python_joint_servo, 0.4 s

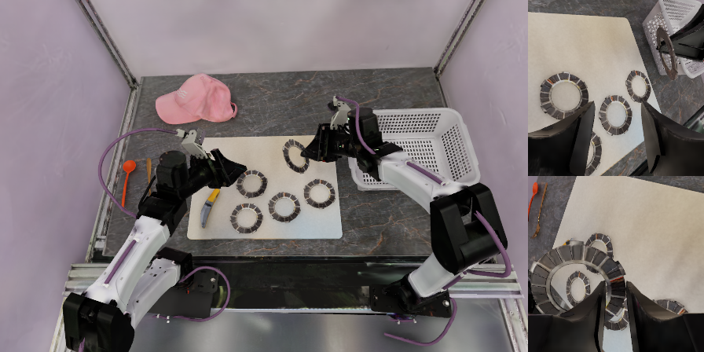R joints 26 97 62 0 -29 24, 352 -16 147, 42 77 -49, 49 -64 -59, 20. L joints -10 46 28 -3 24 -31, 266 172 186, 77 -54 -33, -27 -75 61, 46. Camera -133 5 945, 44 10 -89, 11 -99 -6
right.servo_j([0.455, 1.690, 1.079, 0.003, -0.500, 0.414])
right.gripper.move(0.020)
left.servo_j([-0.173, 0.808, 0.490, -0.056, 0.413, -0.532])
left.gripper.move(0.046)

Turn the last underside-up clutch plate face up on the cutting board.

right.servo_j([0.543, 1.928, 1.460, -0.555, -0.380, -0.259])
right.gripper.move(0.000)
left.servo_j([-0.052, 0.632, 0.347, -0.296, 0.232, 0.051])
